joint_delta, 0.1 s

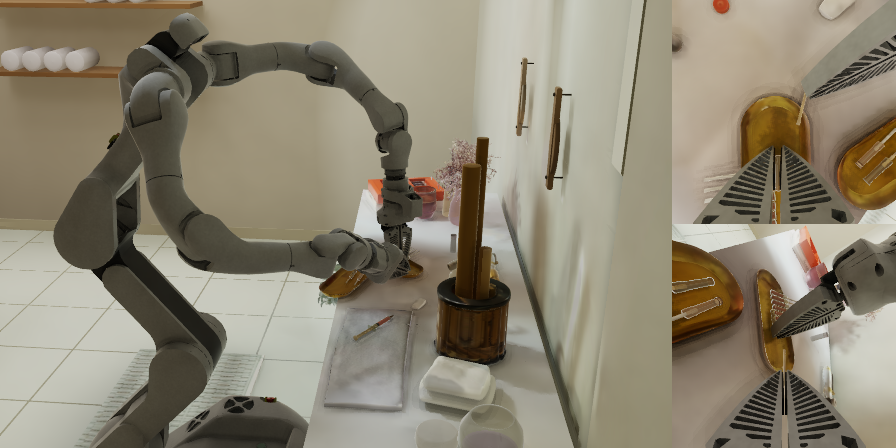R joints -33 -34 -40 -88 -36 22 28, 543 76 41, 41 78 -47, 53 22 82, 2. L joints -44 36 119 -86 -85 57 -9, 527 169 18, 7 -8 -99, -80 -60 -1, 7. Camera 552 -1767 836, -10 93 -34, 99 10 0

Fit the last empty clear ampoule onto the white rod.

R500500500500500500500498 L500496500505501502492493
